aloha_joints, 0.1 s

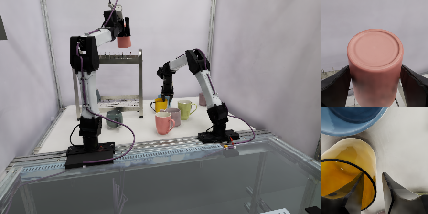R joints 21 124 102 -52 11 37, 435 -149 68, 34 -7 -94, -30 -95 -4, 28. L joints -23 92 104 1 -5 0, 464 121 522, 92 -31 23, -31 -95 0, 70. Camera -824 188 469, 92 -22 -31, -23 -97 0
[-0.410, 1.599, 1.809, 0.011, -0.085, 0.004, 0.77, 0.372, 2.161, 1.783, -0.904, 0.192, 0.649, 0.31]

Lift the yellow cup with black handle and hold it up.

[-0.411, 1.614, 1.738, 0.125, -0.085, 0.010, 0.33, 0.369, 2.145, 1.778, -0.904, 0.192, 0.645, 0.27]
